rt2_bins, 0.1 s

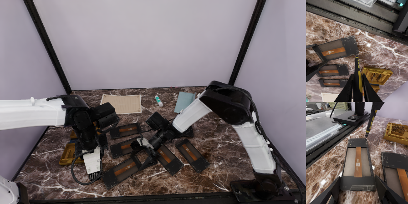R 171 41 14, -41 77 -49, 88 47 0, 73. L 144 182 106, 0 2 -100, -25 97 2, 15. Camera -183 1 622, 77 -7 -63, -10 -99 -1

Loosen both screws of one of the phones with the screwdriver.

0 128 128 128 128 128 128 87 128 128 126 128 128 136 255
